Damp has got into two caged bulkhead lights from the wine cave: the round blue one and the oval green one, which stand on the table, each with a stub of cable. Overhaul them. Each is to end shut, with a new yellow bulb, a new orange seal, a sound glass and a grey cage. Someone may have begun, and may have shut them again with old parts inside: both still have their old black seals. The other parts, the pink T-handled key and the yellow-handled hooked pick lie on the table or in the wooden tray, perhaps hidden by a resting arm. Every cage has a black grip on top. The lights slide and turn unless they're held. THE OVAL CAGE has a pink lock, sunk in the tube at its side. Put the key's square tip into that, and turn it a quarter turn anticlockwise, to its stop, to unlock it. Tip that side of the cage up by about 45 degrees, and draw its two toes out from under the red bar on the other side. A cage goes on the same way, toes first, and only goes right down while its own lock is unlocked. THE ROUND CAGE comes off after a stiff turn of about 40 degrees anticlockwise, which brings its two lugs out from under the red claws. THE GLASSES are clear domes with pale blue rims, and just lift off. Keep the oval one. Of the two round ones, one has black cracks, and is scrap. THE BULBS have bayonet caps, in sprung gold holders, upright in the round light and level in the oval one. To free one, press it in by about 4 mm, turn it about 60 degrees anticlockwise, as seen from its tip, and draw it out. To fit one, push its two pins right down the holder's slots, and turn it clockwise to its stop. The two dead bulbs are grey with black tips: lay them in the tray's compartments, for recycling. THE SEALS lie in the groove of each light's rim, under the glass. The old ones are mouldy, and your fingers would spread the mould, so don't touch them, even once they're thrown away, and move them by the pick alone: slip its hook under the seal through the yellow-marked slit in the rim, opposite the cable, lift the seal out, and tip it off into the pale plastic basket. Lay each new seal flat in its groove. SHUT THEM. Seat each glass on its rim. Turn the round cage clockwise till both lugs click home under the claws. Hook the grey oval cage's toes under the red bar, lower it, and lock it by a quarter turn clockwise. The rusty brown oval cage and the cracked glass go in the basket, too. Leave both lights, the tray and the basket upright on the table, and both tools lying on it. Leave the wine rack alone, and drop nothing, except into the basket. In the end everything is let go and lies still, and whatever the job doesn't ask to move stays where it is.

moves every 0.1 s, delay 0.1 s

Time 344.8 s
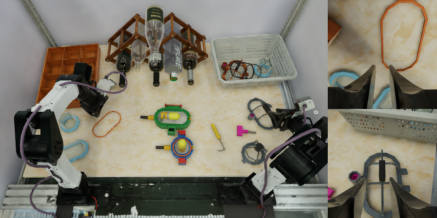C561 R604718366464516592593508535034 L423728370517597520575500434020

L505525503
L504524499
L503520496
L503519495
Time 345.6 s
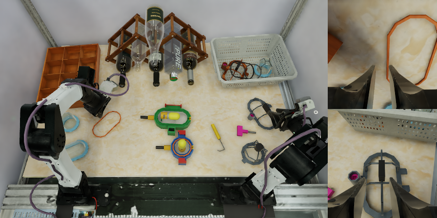C561 R604718366464517592593508535034 L424736373517596521576501436020

L503514492
L503515491
L503516490
L503514491
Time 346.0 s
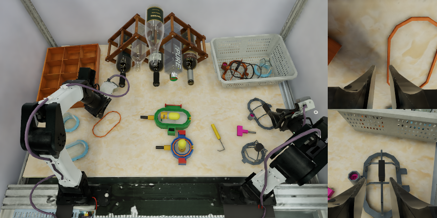C561 R604718366464517592593508535034 L424738373517596522576501436020

L503511491
L503509492
L503508491
L503508491
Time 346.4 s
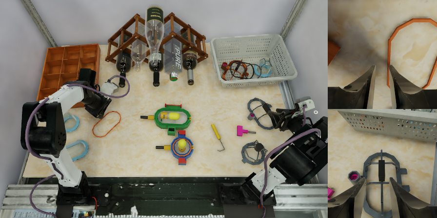C561 R604718366464517592593508535034 L424739373517596522576501436020

L503508491
L503507491
L501505494
L499502497
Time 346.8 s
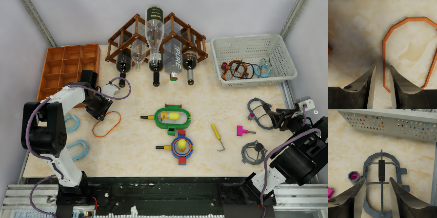C561 R604718366464517592593508535034 L425741371517596520576500435020

L499501499
L499501499
L499501499500499501480
L499501499500499501480
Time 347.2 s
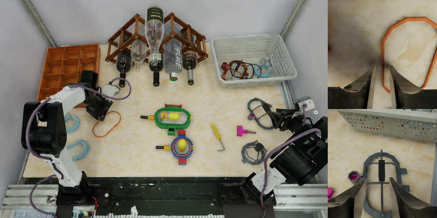C561 R604718366464517592593508535034 L425741371517597520576499435016

L498501500501500501488
L496501500
L496501500
L496501500
L497494500
L497487500
L497474500
L496462500
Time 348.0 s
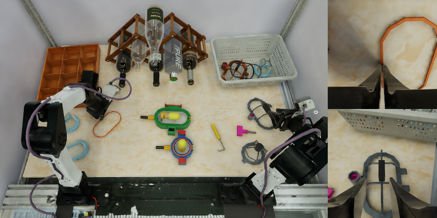C561 R604718366464517592593508535034 L425741371518597519577499436003

L497462502
L497466505503500501498
L497476502
L497484500
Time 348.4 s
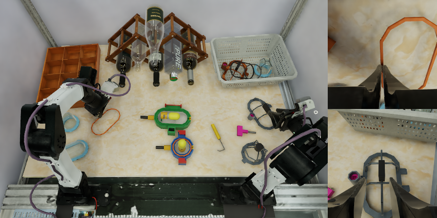C561 R604718366464517592593508535034 L425735371517597519577499436003

L497485501
L497485503
L498485504503500501498
L499488504503500501498
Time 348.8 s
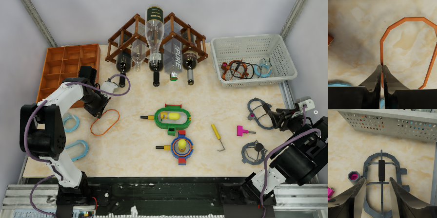C561 R604718366464517592593508535034 L425734370517597518577498436003

L499493503
hold
L499502499
L500503500
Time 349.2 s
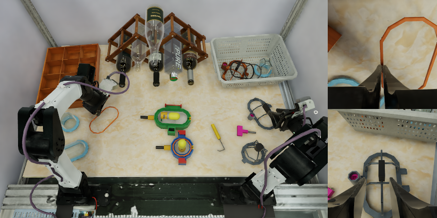C561 R604718366464517592593508535034 L425731371516597520577501436003

L500502500
L500502500
L500502500
L500502500
L500502500
L500502500
L501502500
L501502500
L500502500
L500502500
L500502500
L500502500
L500502500
L513495501500505499498
L527489502500509499498
L534484502500511499498
L541481503500514499498
L541481500499514499498
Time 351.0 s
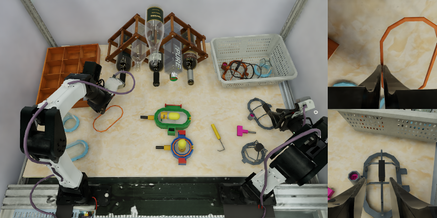C561 R604718366464517592593508535034 L431728373518596521571502430003

L543483498498515499498
L532488496497511500498
L533491495497512500498
L535493495497512500498
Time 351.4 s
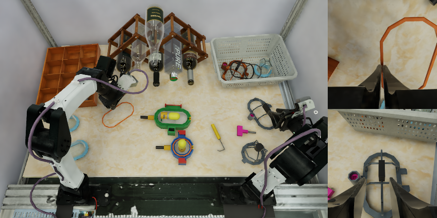C561 R604718366464517592593508535034 L444723374521596519560503420003

L543493497498515499498
L536494497498512499498
L535496497498513499498
L536497497498513499498
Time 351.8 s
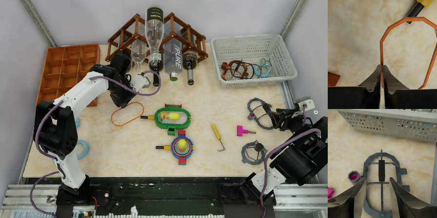C561 R604718366464517592593508535034 L455722374523596516549503413003

L544498498498516499498
L538498496498513499498
L538498496498513499498
L537498496498513499498
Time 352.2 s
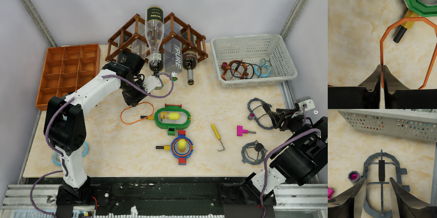C561 R604718366464517592593508535034 L467722375525596513537503407003

L544497498498516499498
L536498496498513499498
L537499494497514499498
L536498494497514499498
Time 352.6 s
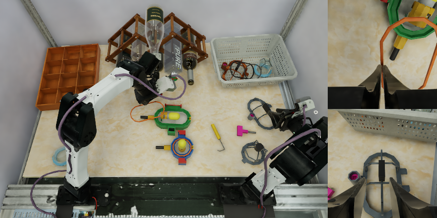C561 R604718366464517592593508535034 L478722377526596511524505403003

L544497496497517499498
L536499494497514499498
L536500490496514499498
L534499490496514500498
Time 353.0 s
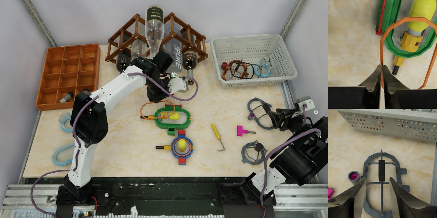C561 R604718366464517592593508535034 L490721378528596508511505401003

L538497494497515499498
L532498492497513499498
L523507488495511500498
L514512488495508501498
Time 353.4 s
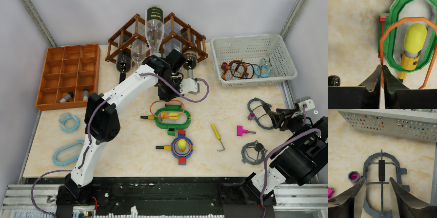C561 R604718366464517592593508535034 L501721379530595506499507400003

L512512491496507500498
L509514491495505501498
L508511492495504501498
L506509493495502501498
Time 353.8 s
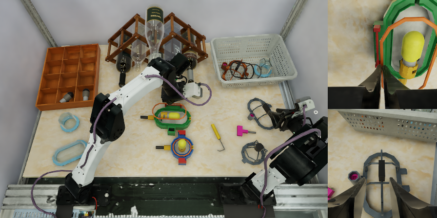C561 R604718366464517592593508535034 L503726378528596502493504400003

L504509492494502501498
L502508490494502502498
L502508490494502502498
L502508490494501502498
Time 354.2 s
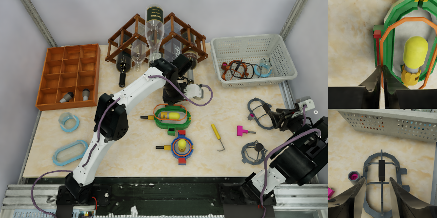C561 R604718366464517592593508535034 L504729379526597500493502400003

L502506490494501501498
L502503491495501500498
L502500490496501500498
L503498491496501499498
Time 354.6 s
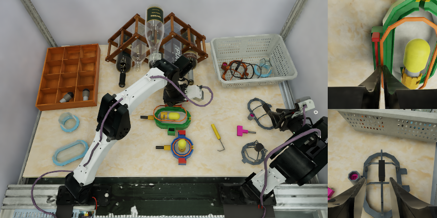C561 R604718366464517592593508535034 L504731379524597498493500400003

L503498491496501499498
L503498491496501499498
L503499492497501499498
L502500494
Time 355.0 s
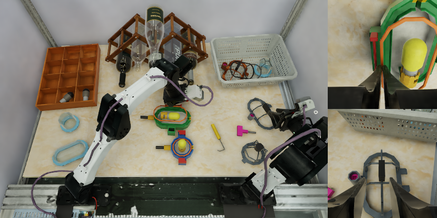C561 R604718366464517592593508535034 L504730378525597497492499400003

L501501496
L500501498
hold
hold
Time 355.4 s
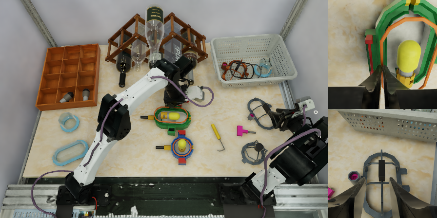C561 R604718366464517592593508535034 L505730376525597495491497400003

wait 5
L500504500
L501507499
L503508499
L506507500
L507504502
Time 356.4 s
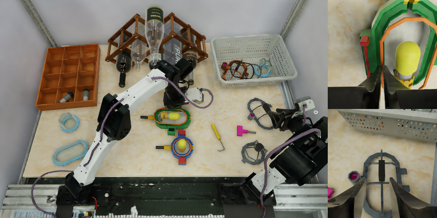C561 R604718366464517592593508535034 L504733375524597493491495400003

L507504502
L507505501502500499498
L505505501
L505503501
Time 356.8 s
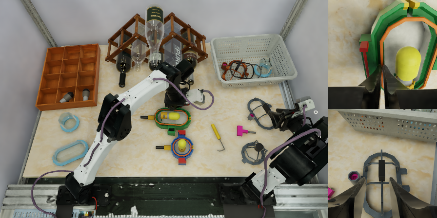C561 R604718366464517592593508535034 L505734375524597494491496401003

L504502502
L503502502
L503502502
L503502501
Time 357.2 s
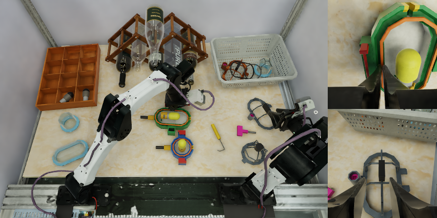C561 R604718366464517592593508535034 L506734375525597494490496401003

L502502501
L502501501
L501502501
L502500501
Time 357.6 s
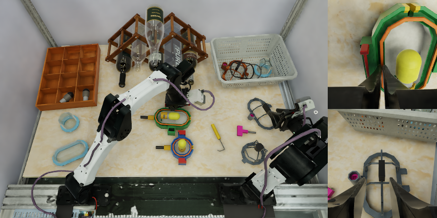C561 R604718366464517592593508535034 L506735375525597494491496400003

L502499501
L502499501
L502499501
L502499501
L502499501
L502499501
L502499501
L502499501
L502499501
L502499501501500500514
L502499501501500500512
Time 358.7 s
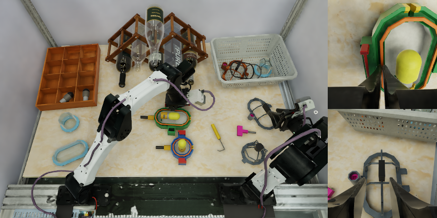C561 R604718366464517592593508535034 L506735375524597495491497400003

L502499501501500500510
hold
L498499500
L497499501
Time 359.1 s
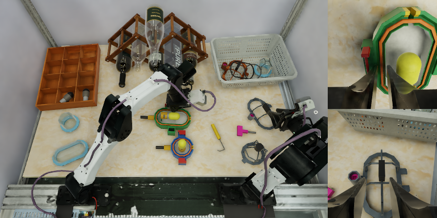C561 R604718366464517592593508535034 L507734375525597496491498400014

L498491501
L498482501
L492466498502499497500
L486452495505498495500
L470458488504496496508
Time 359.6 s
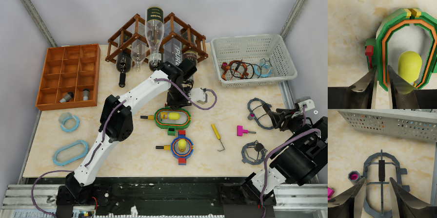C561 R604718366464517592593508535034 L507733375524597496491498400014

L465457489506495494508
L459464489506493494506
L468474495505494495500
L470483497505494495506
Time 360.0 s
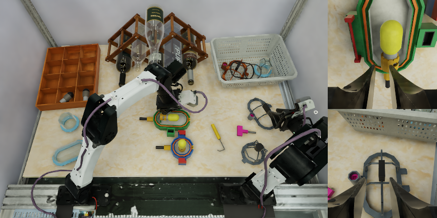C561 R604718366464517592593508535034 L496726368525597496494498400021

L470487496505494495506
L461488489504494496505
L469481494505494496500
L471478497507494495507
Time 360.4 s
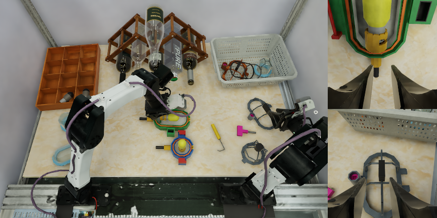C561 R604718366464517592593508535034 L484727364524597497500496400027

L470481496507494495507
L460488489505494497505
L466487493504494497500
L467486494505495497507
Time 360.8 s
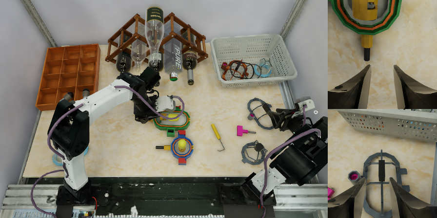C561 R604718366464517592593508535034 L474725360525597499506498400033

L467488493505495497507
L459491487504495498505
L466490491504496498500
L467489492505497497506
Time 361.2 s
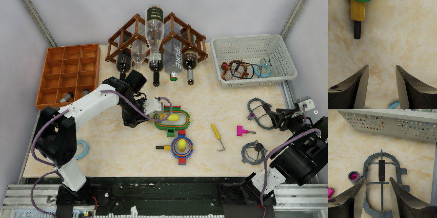C561 R604718366464517592593508535034 L463725356525597502514498401040

L466491490504497497506
L459494485503497498505
L467492488503498498500
L469492487503499498507
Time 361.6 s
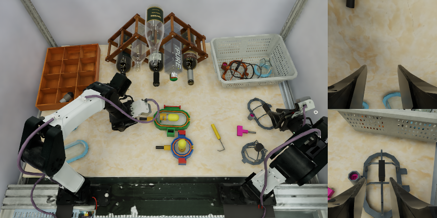C561 R604718366464517592593508535034 L452724353525597505520500402046

L467494485502499498507
L459496479501498499505
L466495483
L467495482501499499506
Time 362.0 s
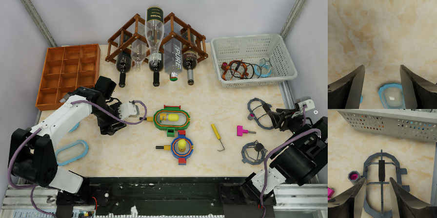C561 R604718366464517592593508535034 L441723350525597508526501403053

L467496481500499499507
L460499476499498499505
L467498479
L469497479500500499506
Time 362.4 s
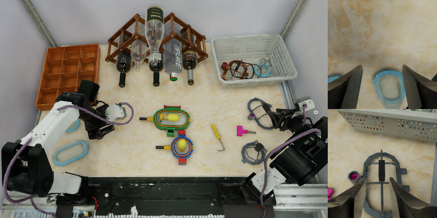C561 R604718366464517592593508535034 L429723346524597510532502405059

L468498478500500499506
L462499475499499499505
L469499478
L471499478499501499507
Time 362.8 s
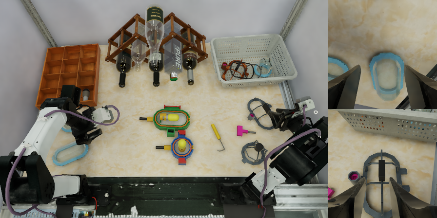C561 R604718366464517592593508535034 L418723341523597512538502407065

L471500478499501498507
L468500476499500498505
L472499478
L481499481500503498505
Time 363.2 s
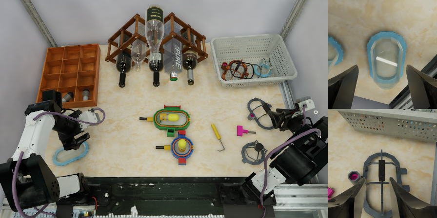C561 R604718366464517592593508535034 L407723337521597512543502410072

L487499483500504498505
L489500485500503498500
L492500486500503498500
L495500487500502498500
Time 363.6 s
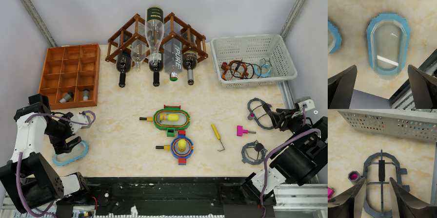C561 R604718366464517592593508535034 L400722335521597513544503410076

L497500488500502498500
L498500488499502497500
L497499488499502497500
L497499489499502497500
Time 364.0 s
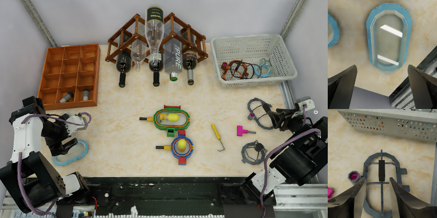C561 R604718366464517592593508535034 L397722333520597513544503410076

L500499491499502497500
L503499493500502497500
L504499495500502497500
L505499495500502497500
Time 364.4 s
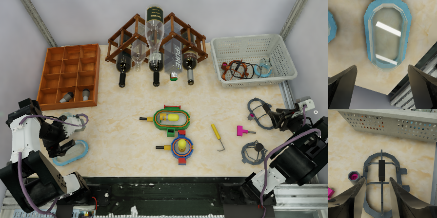C561 R604718366464517592593508535034 L395723332521597513544503410076

L505499495
L505499495
L504499495
L503499496
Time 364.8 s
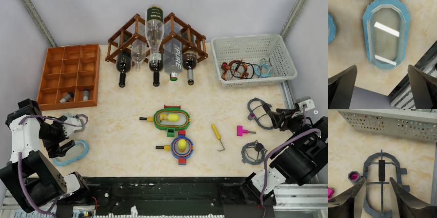C561 R604718366464517592593508535034 L396722331522597513544502410076

L502499498
hold
hold
hold
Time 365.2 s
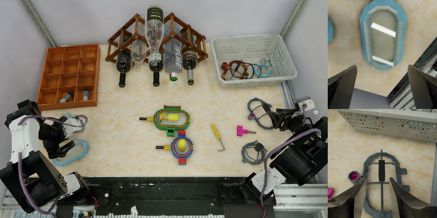C561 R604718366464517592593508535034 L396722330524596512543501410076

hold
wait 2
L503511501
L506519502499499501500
L507523503
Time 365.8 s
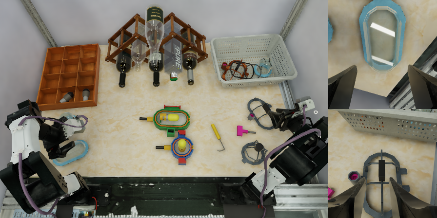C561 R604718366464517592593508535034 L397723330524596512543500410076

L504520506
L499517508502498503500
L497515508501498502500
L497511507
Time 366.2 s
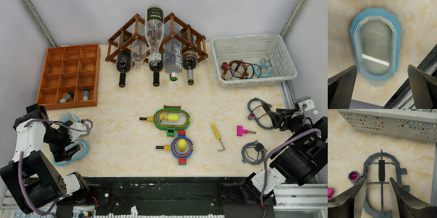C561 R604718366464517592593508535034 L399729329525596511542499409076

L496510506
L497511504
L498512503
L498513503
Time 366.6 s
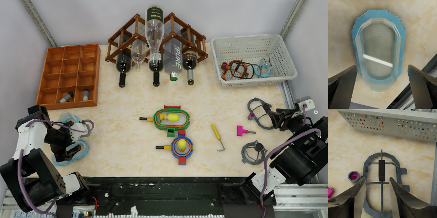C561 R604718366464517592593508535034 L399732330524596511543500410076

L498512504
L498510504
L498507504
L498504503
